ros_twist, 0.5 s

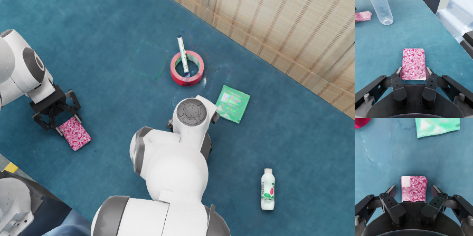R 434 -87 21, 0 0 -100, -1 -100 0, 85. L 280 236 21, -23 -60 -77, -94 35 0, 54. Camera 184 -212 1374, 21 14 -97, 55 -84 0

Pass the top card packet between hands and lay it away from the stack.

right_twist: {linear: {x: 0.000, y: 0.000, z: 0.000}, angular: {x: 0.00, y: 0.00, z: 0.00}}
right_gripper: {position: 0.045}
left_twist: {linear: {x: 0.000, y: -0.001, z: 0.000}, angular: {x: 0.00, y: 0.00, z: 0.00}}
left_gripper: {position: 0.085}
